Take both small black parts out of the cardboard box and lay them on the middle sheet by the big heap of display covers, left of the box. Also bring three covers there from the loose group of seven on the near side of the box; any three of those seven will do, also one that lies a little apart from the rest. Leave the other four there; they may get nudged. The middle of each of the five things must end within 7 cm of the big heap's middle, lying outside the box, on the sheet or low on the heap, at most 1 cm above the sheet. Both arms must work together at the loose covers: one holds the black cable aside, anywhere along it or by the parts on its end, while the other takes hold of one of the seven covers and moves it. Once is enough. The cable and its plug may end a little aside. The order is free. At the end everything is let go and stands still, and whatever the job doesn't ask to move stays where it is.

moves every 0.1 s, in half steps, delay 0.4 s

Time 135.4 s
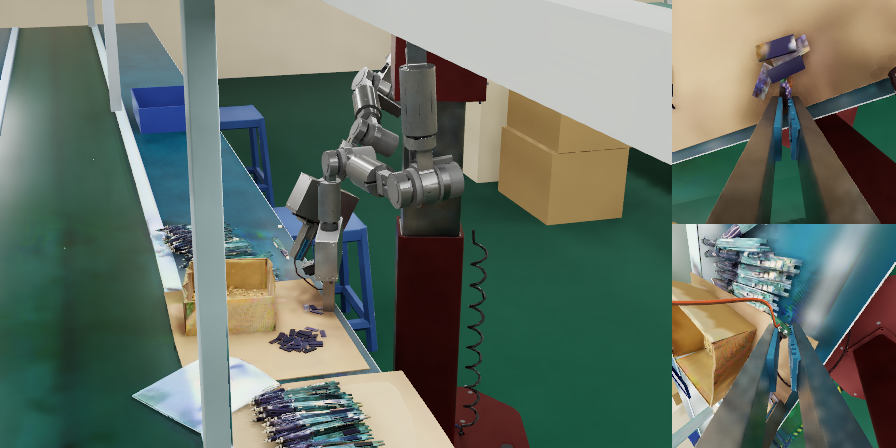C520 R478697736456587479571548551008e519617815 L497709696499600501508499600005e532627642 E500547

L508498500
L506498500e524502517
L506488498e531504521
L508478500
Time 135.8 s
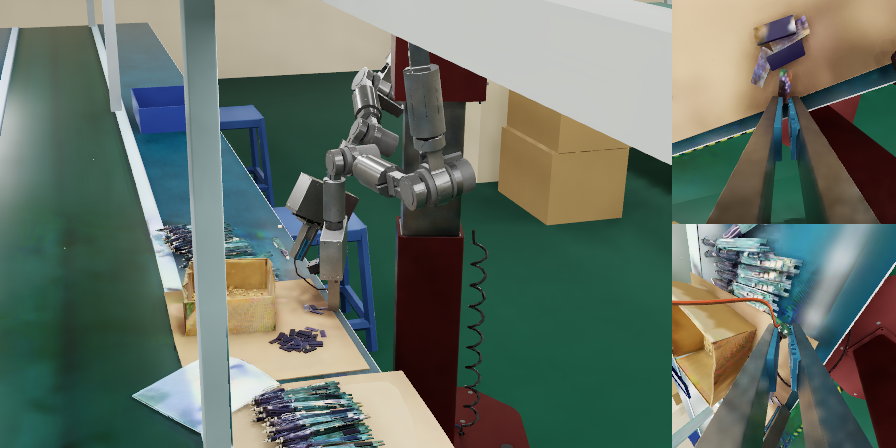C520 R478697736456587479571548551008e519617815 L499708696499600501508499600005e538627644 E500547

L508482500
L504494500
Le506500508
Le506500510
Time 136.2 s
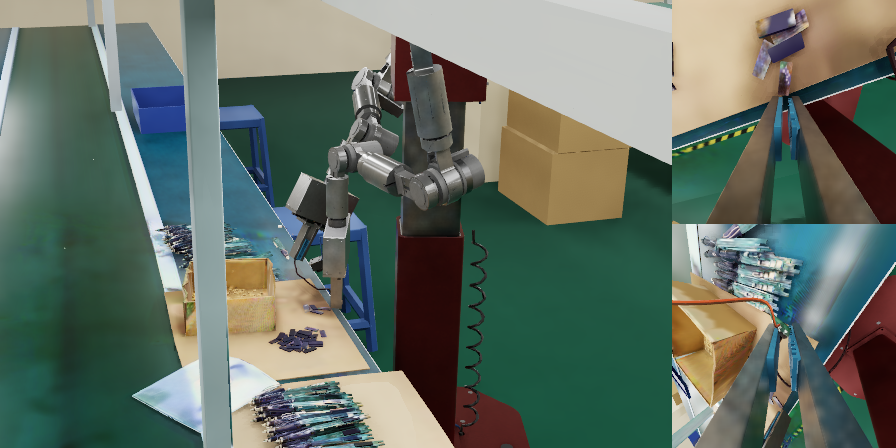C520 R478697736456587479571548551008e519617815 L500705695499600501508499600005e542628645 E500547

hold
hold
hold
L494502500500502500510
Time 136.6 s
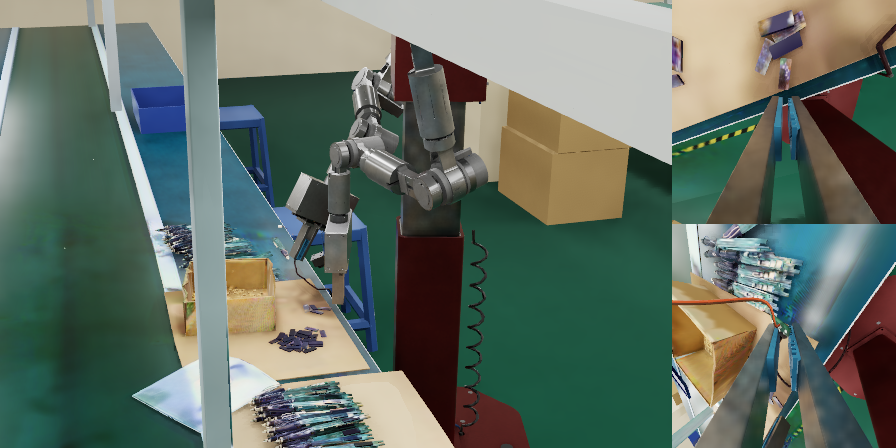C520 R478697736456587479571548551008e519617815 L501704695499600501508499600005e543628646 E500547

L492504500500504500510
L490504500500504500500
L492502500500504500500
L492502500500504500500e502500512
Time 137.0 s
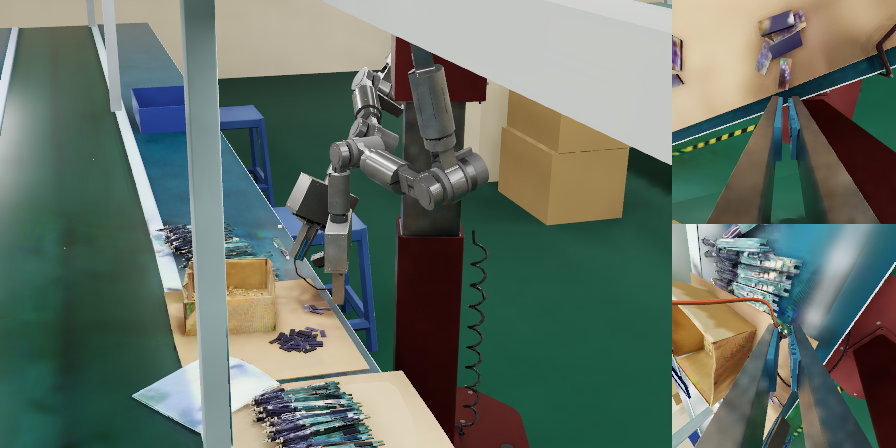C520 R478697736456587479571548551008e519617815 L501705695499600501508500600012e543628646 E500547

L492504500500506500500e504500514
L494504502
L496504500
L496506500500502500500
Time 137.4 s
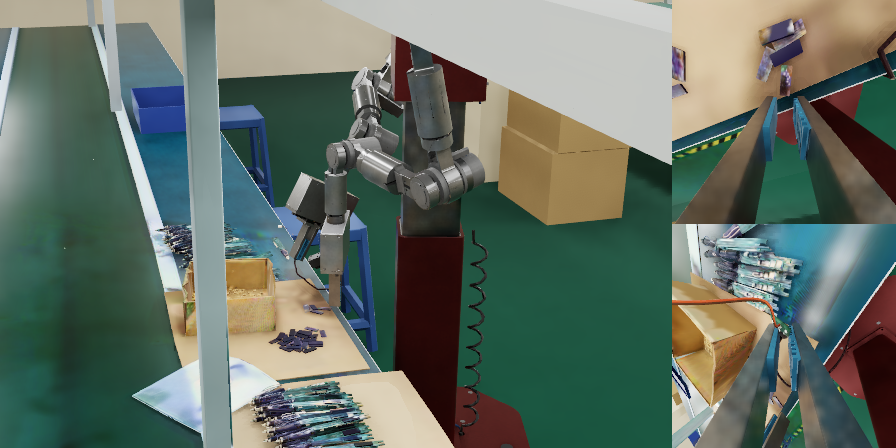C520 R478697736456587479571548551008e519617815 L499705695499600500512500599015e542628647 E500547

L496508500
L496508500500502500500
L496506500
L494506500500504500500
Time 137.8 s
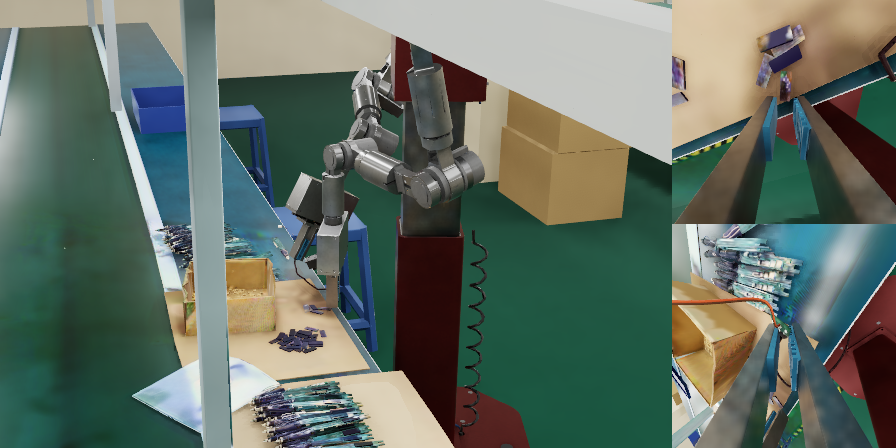C520 R478697736456587479571548551008e519617815 L498706695500600500514500599015e542628648 E500547

L496506500
hold
hold
hold
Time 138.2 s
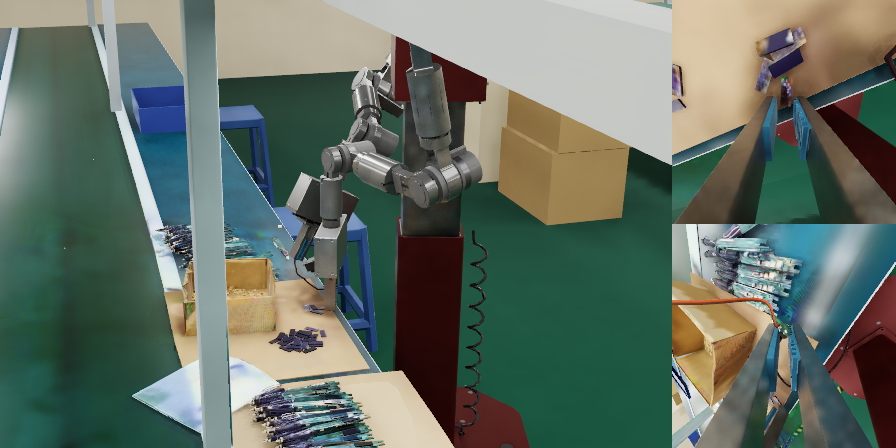C520 R478697736456587479571548551008e519617815 L497707695500600500516500599015e541628648 E500547

hold
L500504502
L500506502
L498508500
L498508500
L500504502
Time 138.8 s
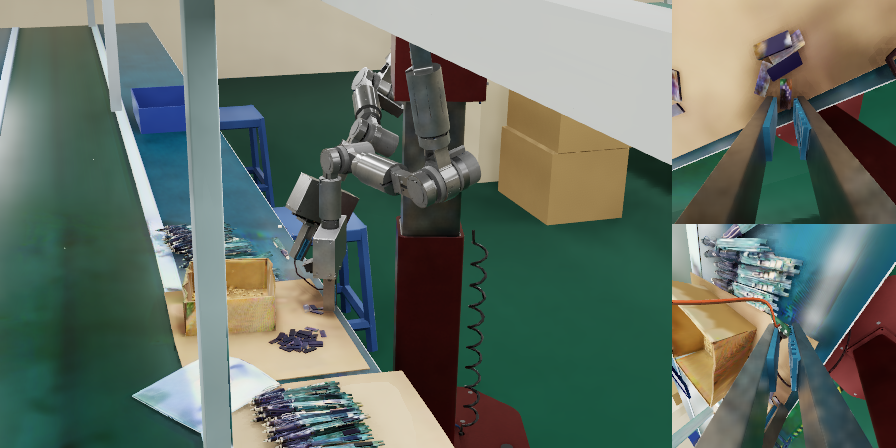C520 R478697736456587479571548551008e519617815 L497708695500600500517500599015e540628648 E500547

hold
L500502500500500500493
L500502500500500500493
hold
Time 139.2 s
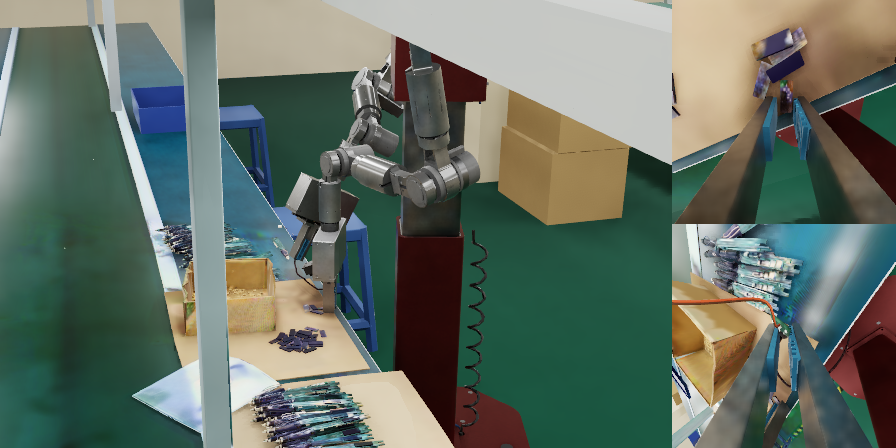C520 R478697736456587479571548551008e519617815 L497709695500600500517500599015e540627648 E500547

hold
hold
hold
L500488502
